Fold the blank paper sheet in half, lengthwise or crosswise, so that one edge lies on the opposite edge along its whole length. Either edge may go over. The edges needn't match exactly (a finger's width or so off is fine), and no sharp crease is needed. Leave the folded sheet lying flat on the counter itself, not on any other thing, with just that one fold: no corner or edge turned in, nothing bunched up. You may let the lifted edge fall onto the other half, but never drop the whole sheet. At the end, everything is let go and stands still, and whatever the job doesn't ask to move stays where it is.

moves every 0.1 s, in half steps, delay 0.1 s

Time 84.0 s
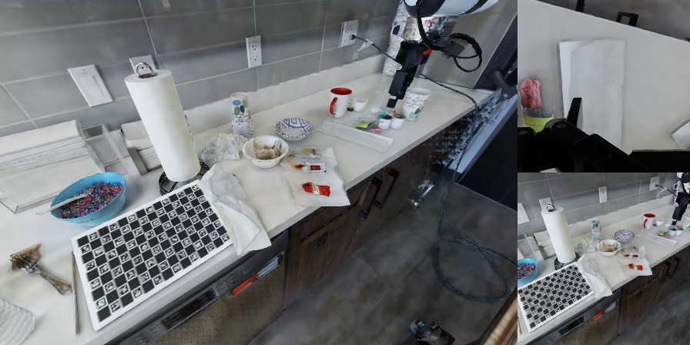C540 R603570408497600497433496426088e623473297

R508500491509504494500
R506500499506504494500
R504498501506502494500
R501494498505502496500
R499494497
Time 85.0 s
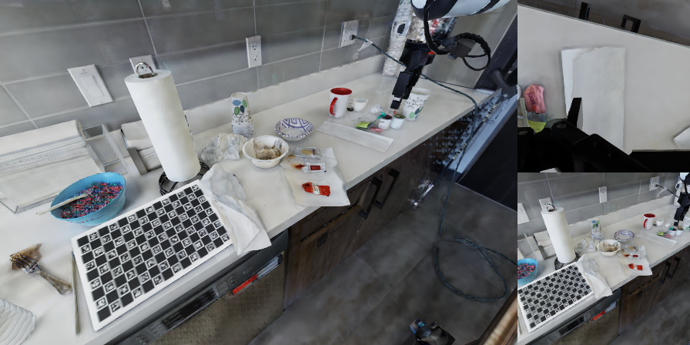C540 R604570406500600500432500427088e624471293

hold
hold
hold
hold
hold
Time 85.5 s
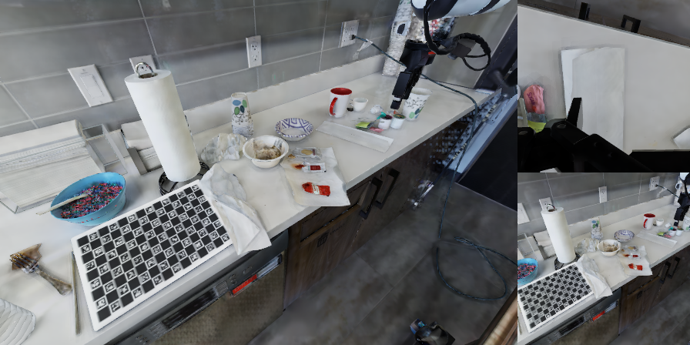C540 R604570406500600500432500427088e624471293

hold
hold
hold
hold
hold
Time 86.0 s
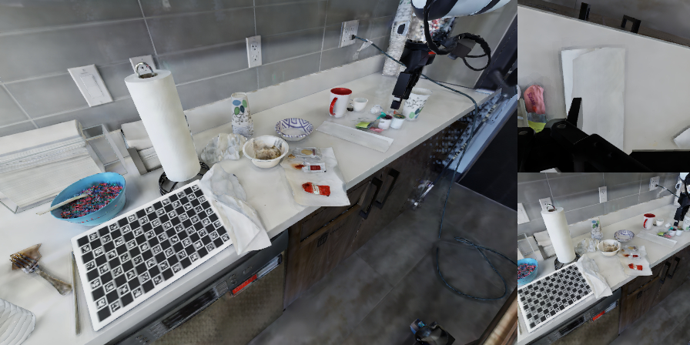C540 R604570406500600500432500427088e624471293

done
